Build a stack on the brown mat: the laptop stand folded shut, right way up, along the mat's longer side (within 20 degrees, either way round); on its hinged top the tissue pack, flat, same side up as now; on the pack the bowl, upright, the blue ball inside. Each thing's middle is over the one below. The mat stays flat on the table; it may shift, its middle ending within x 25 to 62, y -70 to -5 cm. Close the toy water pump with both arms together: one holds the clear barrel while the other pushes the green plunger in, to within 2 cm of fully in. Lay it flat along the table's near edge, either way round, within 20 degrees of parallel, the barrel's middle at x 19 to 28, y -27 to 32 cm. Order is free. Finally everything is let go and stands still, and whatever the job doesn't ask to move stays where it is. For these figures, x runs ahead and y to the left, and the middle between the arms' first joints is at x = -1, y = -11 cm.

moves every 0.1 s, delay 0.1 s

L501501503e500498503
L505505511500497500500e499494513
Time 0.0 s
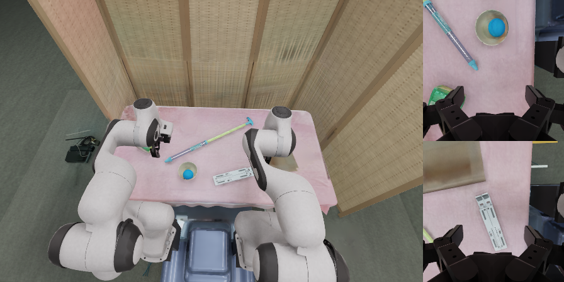C559 R572736370502600500492500400085e560653251 L446738380499600498491498400085e436653263

L510512523500493500500e499488529
L516520533500491500500e499484544
L520526540500489500500e500484555
L525532543500487500500e503487561
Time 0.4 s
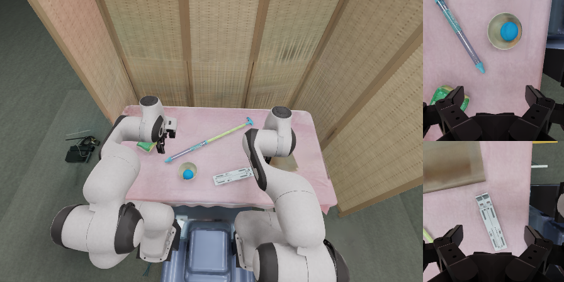C559 R572736370502600500492500400085e560653251 L450744390499600499502499400085e437648277

L528539545500486500500e506491568
L531546544500485500500e510497571
L532550540501485500500e513503569
L532552535501485500500e515509565
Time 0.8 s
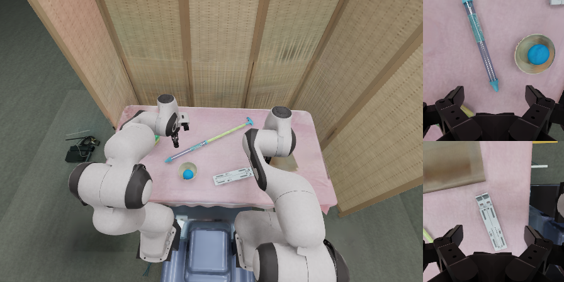C559 R572736370502600500492500400085e560653251 L462762408500600499523499403085e440646304

L530553529501486500500e517514560
L527550523500488500500e517517553
L523543517500490500500e516517542
L516532511500493500500e512514529
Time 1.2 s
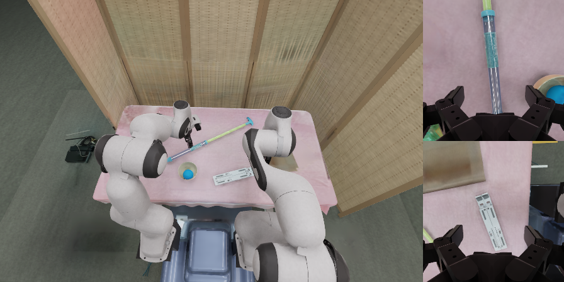C559 R572736370502600500492500400085e560653251 L475784418500600499542499409085e447651327

L508518506501496500500e507508516
L502506503e502503505
hold
hold
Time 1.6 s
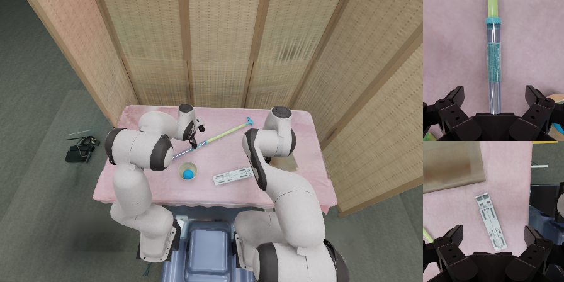C559 R572736370502600500492500400085e560653251 L478791420500600500546500411085e450654334

hold
hold
L499515499500499500470
L499528499500499500470
L500535500500500500473
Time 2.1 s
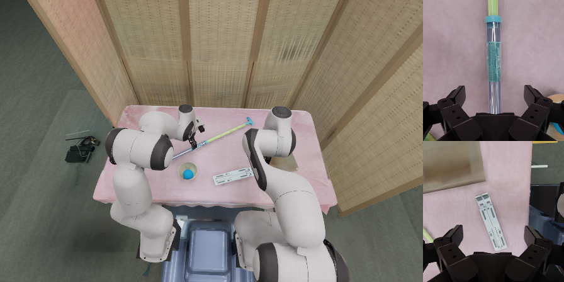C559 R572736370502600500492500400085e560653251 L478792420500600500547500412081e450654334

L501520502500500500483
L501510503500500500493
L500511501
L499517499
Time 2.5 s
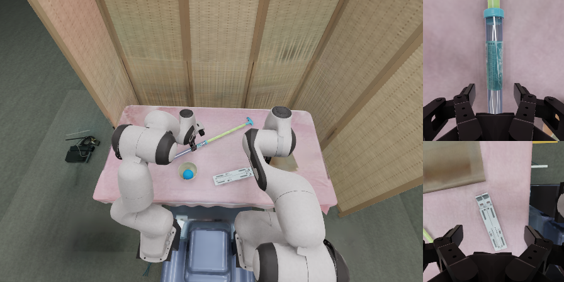C559 R572736370502600500492500400085e560653251 L478802420500600499547500412054e453659341

L500515501
L500509502
L500507502
L500508501
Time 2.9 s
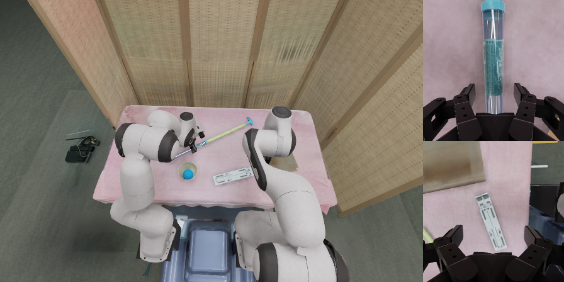C559 R572736370502600500492500400085e560653251 L478807420500600499547500412054e454661345

L500509501
L500508501
L500506501
L500503501
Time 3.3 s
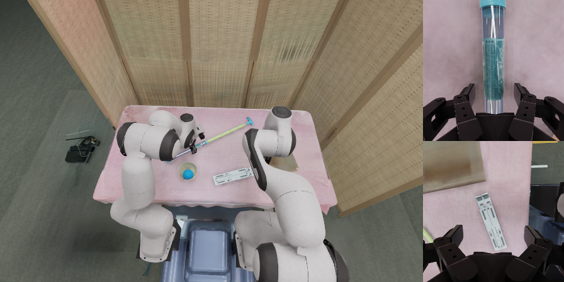C559 R572736370502600500492500400085e560653251 L478810420500600499547500412054e454662346

hold
hold
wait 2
R500500500500500500460 L500501501500499500460
R500500500500500500460 L500501500500499500460
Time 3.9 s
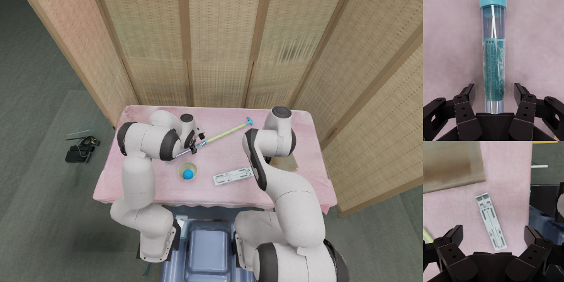C559 R572736370502600500492500400083e560653251 L478811420500600500547500412053e454663347

R500500500500500500460 L500501500500500500460
R500500500500500500460 L500500500500500500460
R500500500500500500460 L500500500500500500469
R500500500500500500467 L500500500500500500475
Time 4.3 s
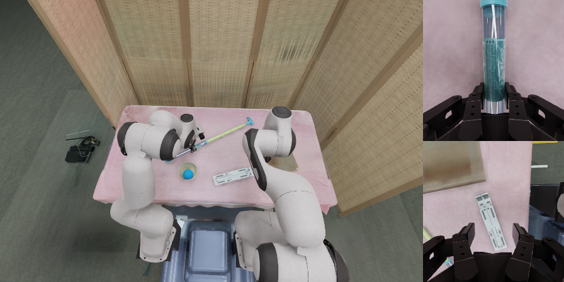C559 R572736370502600500492500400054e560653251 L478811420500600500548500412026e454663347

R500500500500500500476 L500500500500500500474
R500500500500500500485 L500500500500500500474
R500500500500500500495
hold
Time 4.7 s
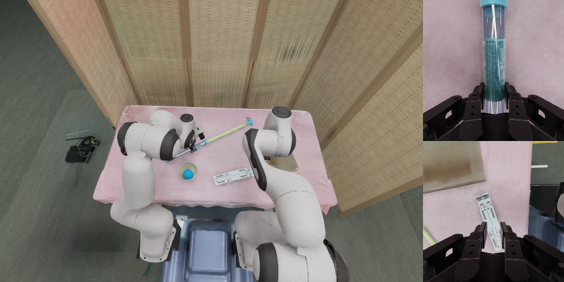C559 R572736370502600500492500400021e560653252 L478811420500600500548500412026e454663347

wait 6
R512505504499499500500 L500485500
R525510509497499500500 L501470500
R532513512497499500500 L500461499
R530512513497498500500 L505464494
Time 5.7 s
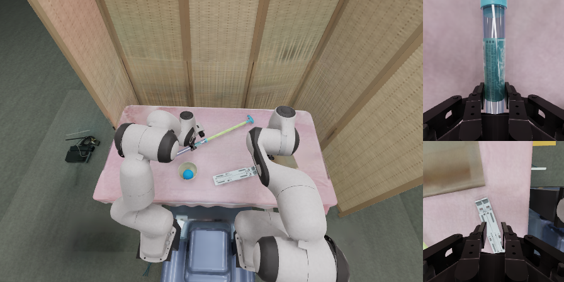C559 R578739371502600498493498400021e561652256 L478803421500600500548500412026e453660343

R528511511497498500500 L510470490
R528511510497498500500 L513472490
R529512512497498500500 L517479486500504500490
R529512512498498500500 L521489482500508500490
